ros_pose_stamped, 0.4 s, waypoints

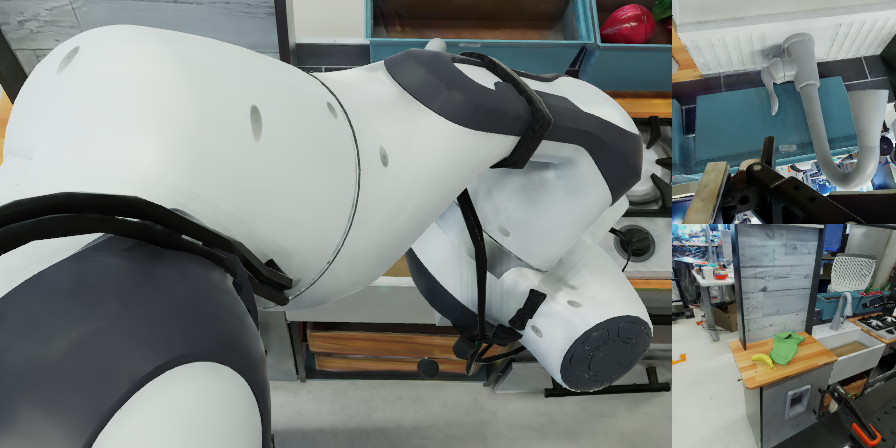R 643 -330 180, 79 14 -60, -6 99 15, 84. Camera 230 -196 922, 41 0 -91, 0 -100 0
pose: {position: {x: 0.6431, y: -0.3301, z: 0.1797}, orientation: {x: 0.006, y: 0.895, z: 0.083, w: 0.439}}
gripper: {position: 0.0842}

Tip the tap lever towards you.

pose: {position: {x: 0.6452, y: -0.3818, z: 0.1593}, orientation: {x: -0.027, y: 0.886, z: 0.013, w: 0.463}}
